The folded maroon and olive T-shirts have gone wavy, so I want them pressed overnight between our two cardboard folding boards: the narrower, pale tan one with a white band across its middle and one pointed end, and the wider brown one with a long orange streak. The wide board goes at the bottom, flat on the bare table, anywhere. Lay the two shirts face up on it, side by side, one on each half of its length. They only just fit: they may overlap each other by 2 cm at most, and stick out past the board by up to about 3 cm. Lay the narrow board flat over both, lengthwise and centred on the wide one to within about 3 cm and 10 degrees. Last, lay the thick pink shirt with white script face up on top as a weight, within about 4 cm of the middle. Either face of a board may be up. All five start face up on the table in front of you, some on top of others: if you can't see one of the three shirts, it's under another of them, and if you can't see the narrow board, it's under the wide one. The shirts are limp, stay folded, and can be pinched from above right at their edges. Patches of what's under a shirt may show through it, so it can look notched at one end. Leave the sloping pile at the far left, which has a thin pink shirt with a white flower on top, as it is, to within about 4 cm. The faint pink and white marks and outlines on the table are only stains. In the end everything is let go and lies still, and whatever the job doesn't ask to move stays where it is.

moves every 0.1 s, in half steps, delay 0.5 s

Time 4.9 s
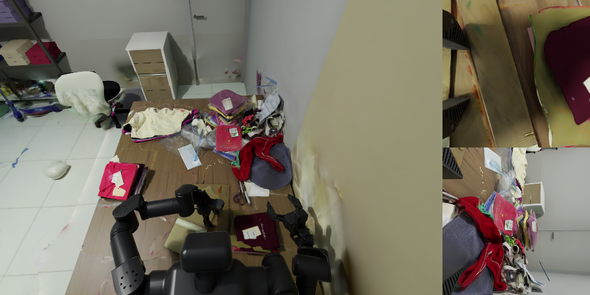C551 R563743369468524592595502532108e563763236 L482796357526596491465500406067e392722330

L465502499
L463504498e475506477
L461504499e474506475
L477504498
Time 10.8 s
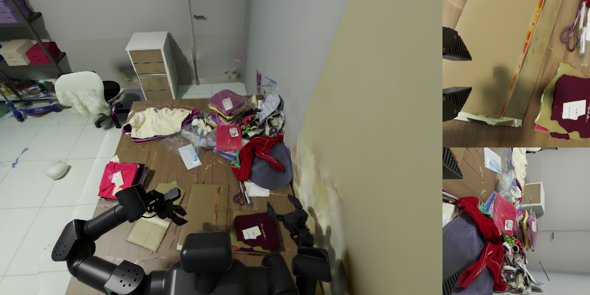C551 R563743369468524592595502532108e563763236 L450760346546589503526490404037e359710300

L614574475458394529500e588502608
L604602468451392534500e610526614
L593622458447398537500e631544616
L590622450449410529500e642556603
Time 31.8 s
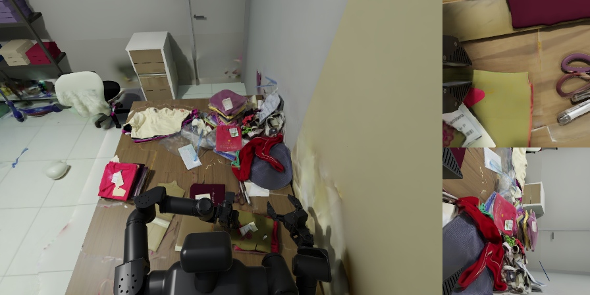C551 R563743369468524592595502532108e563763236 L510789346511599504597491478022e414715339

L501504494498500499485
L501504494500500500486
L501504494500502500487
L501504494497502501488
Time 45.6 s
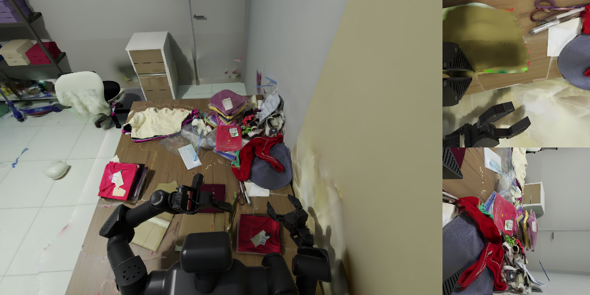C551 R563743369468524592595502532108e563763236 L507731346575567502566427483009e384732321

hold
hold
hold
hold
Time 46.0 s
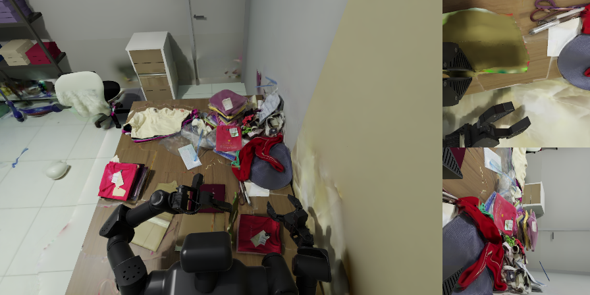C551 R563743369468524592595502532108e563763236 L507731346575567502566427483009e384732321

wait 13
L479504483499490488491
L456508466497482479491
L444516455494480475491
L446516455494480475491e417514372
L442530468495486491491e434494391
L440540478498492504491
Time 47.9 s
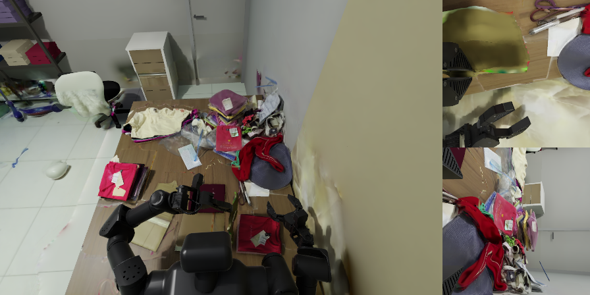C551 R563743369468524592595502532108e563763236 L506731345576565503565426484009e382732319

L434548495499496515491
L431556500500498524491
L421558509502498532491
L411562511502498538491
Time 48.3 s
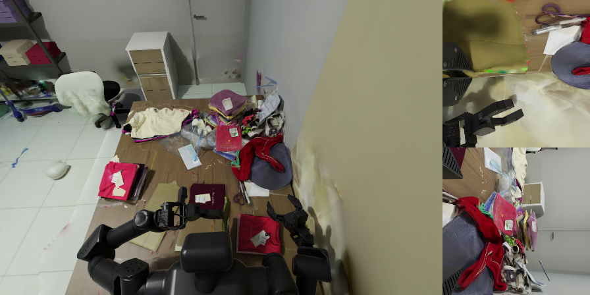C551 R563743369468524592595502532108e563763236 L496733338584553513554416494009e367734299

L404558512502498538491e482458472
L404556512503498537491e483458470
L402560511502498534491
L400564510501498531491
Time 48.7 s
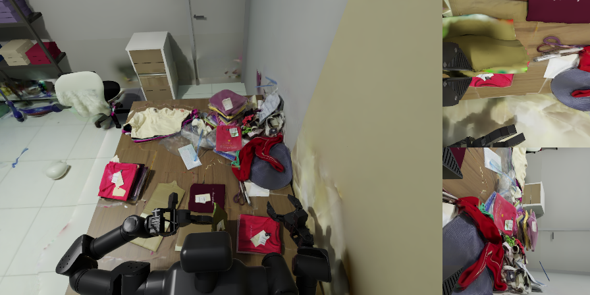C551 R563743369468524592595502532108e563763236 L482743336576563515564423495009e358726286

L407574509501498527491
L414584508500498524491
L428590503498498519491
L437592503498498514491
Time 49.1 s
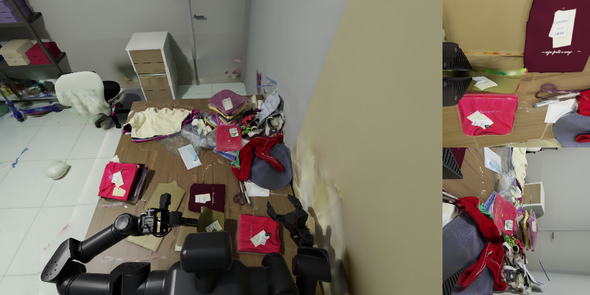C551 R563743369468524592595502532108e563763236 L463755338557581516582443494009e354716280

L451588501497498512491
L461582499498498510491
L479566499
L486556496
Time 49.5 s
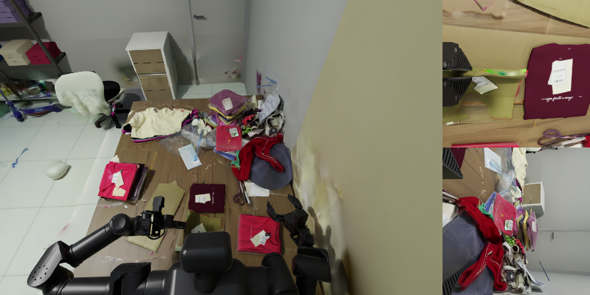C551 R563743369468524592595502532108e563763236 L447768339542589518591459493009e352707274

L495532497496500498517
L495516497497498501517
L496504500500498500515
L501502498500500500507
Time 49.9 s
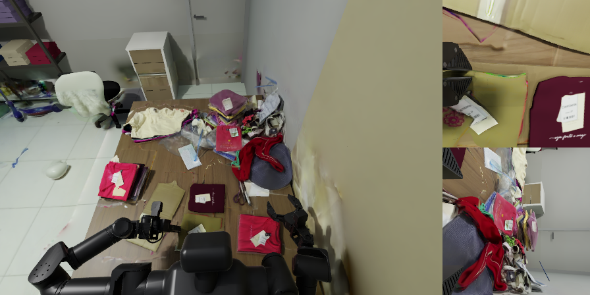C551 R563743369468524592595502532108e563763236 L436787340533592519594468493009e351707273

hold
hold
hold
hold
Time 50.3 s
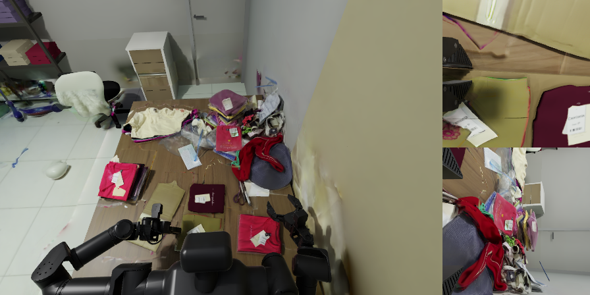C551 R563743369468524592595502532108e563763236 L435792340533593518594468494021e352709273

hold
hold
hold
hold
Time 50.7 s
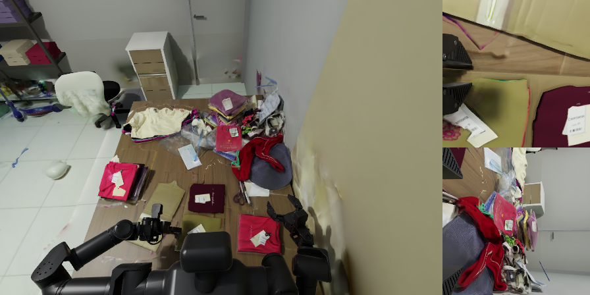C551 R563743369468524592595502532108e563763236 L435792340533593518595468494025e352709273

L497476501
L495450502
L457446530509508500519
L422458552516514499519
L390472569520514501514
L388478568520516501506
L387488570519514502500
L389494571518514500500
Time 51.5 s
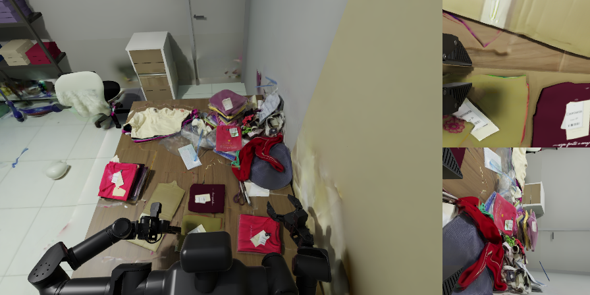C551 R563743369468524592595502532108e563763236 L434787340535592517594466492027e351705272

L390508569516512499500
L391520570513510500500
L400528565512508499500
L406528562512508497500
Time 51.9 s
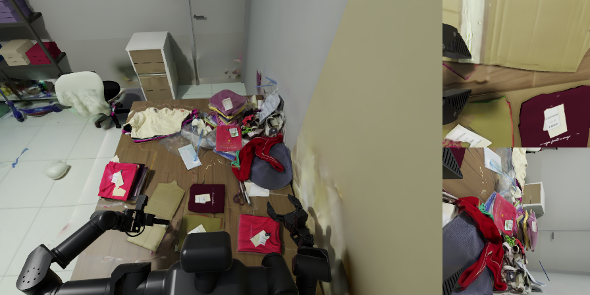C551 R563743369468524592595502532108e563763236 L418782349539589522591466478043e351697269

L428520548510506498500
L447514537505502498500
L474504523
L486498511
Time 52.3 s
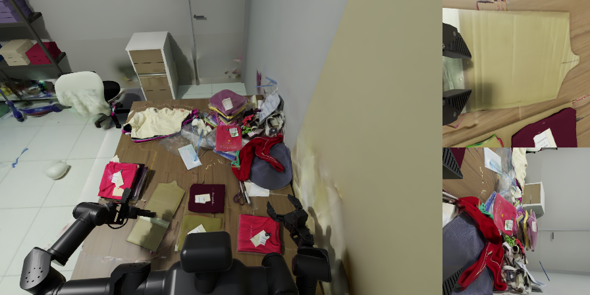C551 R563743369468524592595502532108e563763236 L397784362542586527588468464044e351700271

L496494505
L496496505
L496496505
L496496505
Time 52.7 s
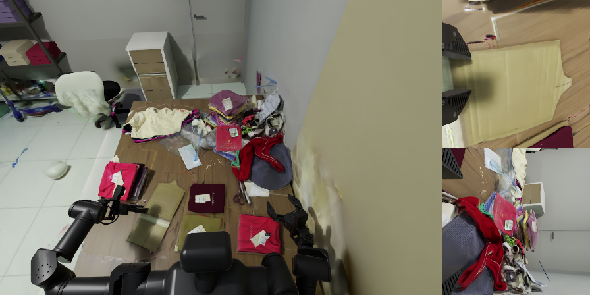C551 R563743369468524592595502532108e563763236 L382789372546584530585469457044e352709275

L496496503
L496498503
hold
hold
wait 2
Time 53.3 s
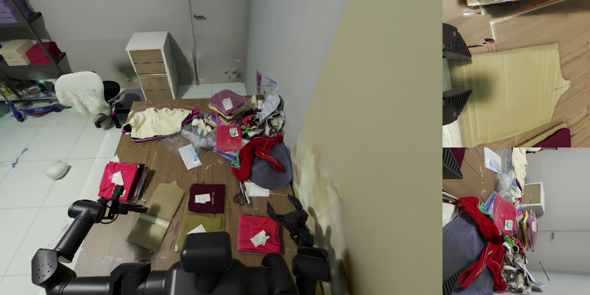C551 R563743369468524592595502532108e563763236 L381789372546584530585469458044e352710275

R496498503e499502502
R486492511504498506500e498506508
R472480522509496513500e496510518
R460470532513494519500e493516528
R445460540516492527500e493520539
R435450549518490533500e490524549
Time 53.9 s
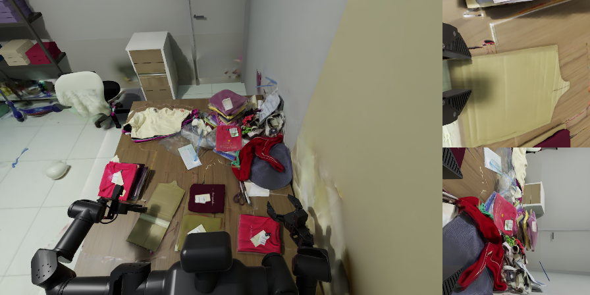C551 R563743369468524592595502532108e563763236 L381788373545584530585469458044e352710275

R424440552517488539500e488526558
R416430555519486544500e486526566
R407422555517484548500e484526572
R399420554514482551500e483524578
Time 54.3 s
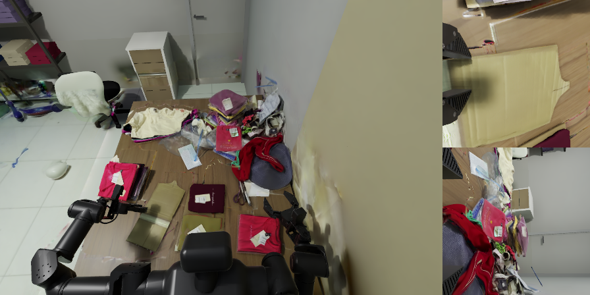C551 R557738374464514592593510535108e562765240 L381788373546584530585469458044e352710275

R392416550510480553500e479520585
R384420549503476555500e478516589
R374426546497472554500e477510595
R362434543490468553500e476504597
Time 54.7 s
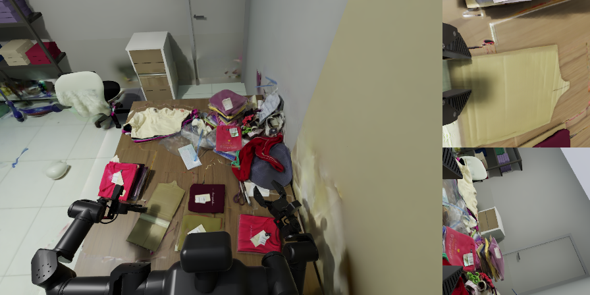C551 R542726384456491589584531544108e560770251 L381788373546584530585469458044e352710275

R346448535482464547500e474498596
R330464527475462539500e474492596
R315480516468460531500e474486596
R301502500462456520500e475480594
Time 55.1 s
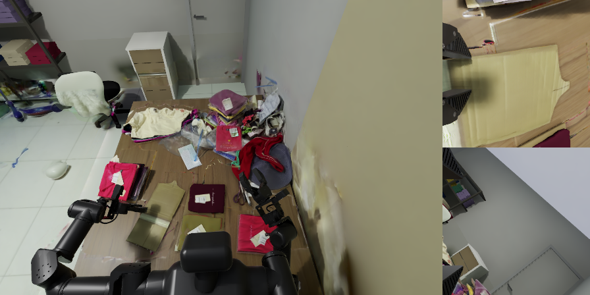C551 R524712393453472583564554555108e556773265 L381788373546584530585469458044e352710275

R291524483458456509500e475474590
R291548465457458497500e477470586
R296574445455458487500e477466580
R313600431454460476500e480462575
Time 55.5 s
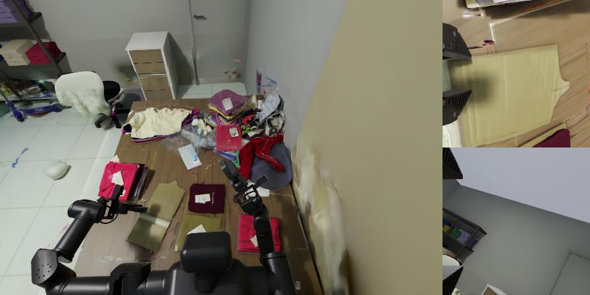C551 R496702401446465576528578556108e551773283 L381788373546584530585469458044e352710275

R336622422456464468500e482460571
R365638416459470461500e482458565
R398652416462476453500e486458558
R432656419466480451500e488458554
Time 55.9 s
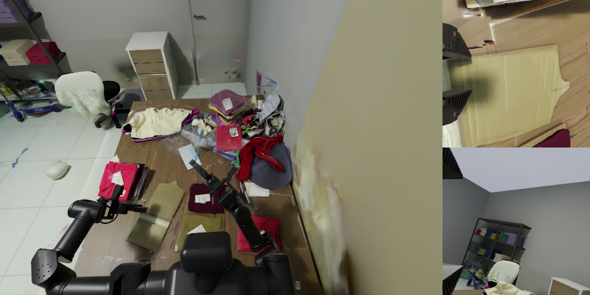C551 R451710398425486564507595529108e546768303 L381788373546584530585469458044e352710275

R464654427470484450500e491460547
R491648440474488452500e492462540
R513634453478492454500e494464535
R528618465483496456500e494468531
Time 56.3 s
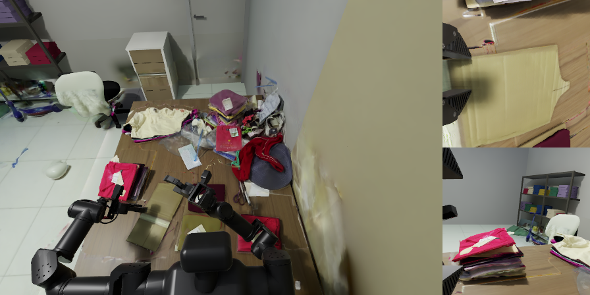C551 R422732384413518546522597503108e542761315 L381788373546584530585469458044e352710275

R534596474487498463500e495472524
R534576481488498470500e498478519
R528552491492500479500e498482514
R519530498497500488500e500490509
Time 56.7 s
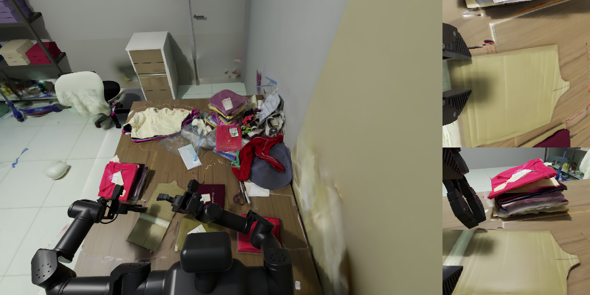C551 R414767368424560525558580484108e540753325 L381788373546584530585469458044e352710275

R509512500e500496504
R504504502
hold
hold
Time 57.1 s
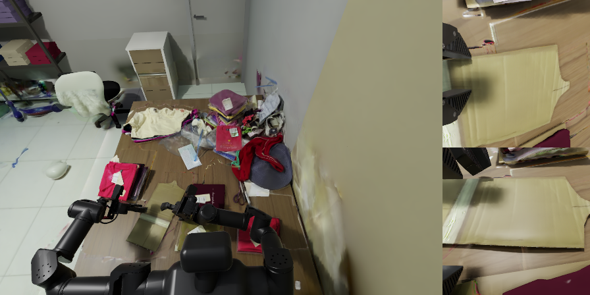C551 R420785362440578517575562478108e539748329 L381788373546584530585469458044e352710275

hold
hold
hold
hold
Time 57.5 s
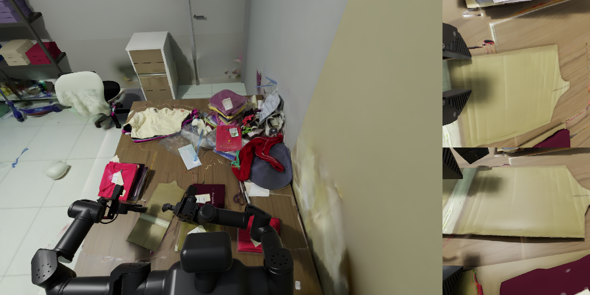C551 R422788362443581516577559477108e539747330 L381788373546584530585469458044e352710275

hold
hold
hold
hold
